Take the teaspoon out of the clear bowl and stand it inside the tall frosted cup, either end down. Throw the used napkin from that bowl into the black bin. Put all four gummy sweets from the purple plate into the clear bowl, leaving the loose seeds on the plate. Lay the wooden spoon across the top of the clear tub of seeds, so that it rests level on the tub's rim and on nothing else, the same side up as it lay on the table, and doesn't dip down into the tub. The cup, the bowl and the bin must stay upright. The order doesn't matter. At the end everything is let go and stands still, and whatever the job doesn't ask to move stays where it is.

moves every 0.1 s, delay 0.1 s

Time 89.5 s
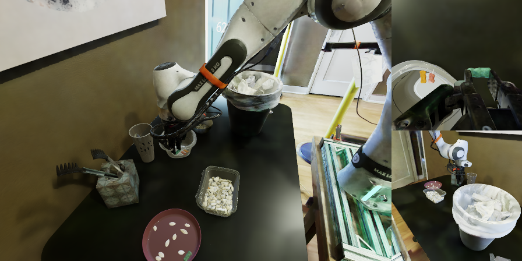C538 R473637392500600500434500425026e570508366

R492489554500496500490
R492490554500496500490
R492492553500496500490
R492495553500497500490
R492498552500497500490
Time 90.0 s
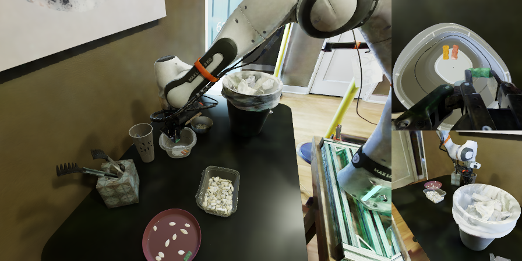C538 R471637410500600500434500425026e568513373

R492511540500497500490
R493522529500497500490
R493529517500497500490
R492528512500497500490
R491520511500497501490
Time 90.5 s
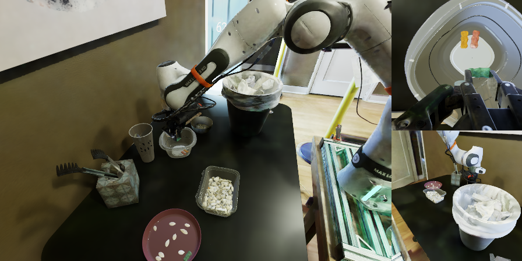C538 R471647419501600500434501425026e566522378

R491513511500497502490
R491507511501497502490
R492503510501497502490
R493500510501497502490
R494498510501497502490
